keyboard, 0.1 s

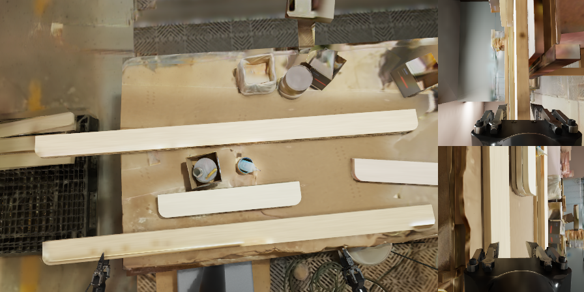R 495 1001 -289, -20 42 89, -4 -91 42, 44. L -495 1073 -317, 11 1 99, 1 100 -1, 38. Camera 1088, 0 99 14, 100 0 0

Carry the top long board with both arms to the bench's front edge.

R> x1 L> z6
